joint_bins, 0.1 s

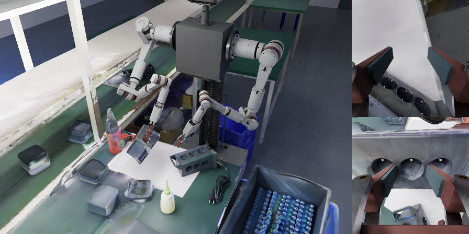R joints 142 -94 -135 -94 10 124 116, 458 -102 173, 40 -18 -90, -88 -34 -32, 46. L joints -88 -97 145 -120 -7 104 45, 312 27 78, 3 -40 -92, -97 19 -12, 58. Camera 1499 621 1166, -73 -39 -56, -47 88 0

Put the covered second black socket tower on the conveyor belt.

129 127 124 127 125 130 128 101 122 129 127 129 121 131 128 191
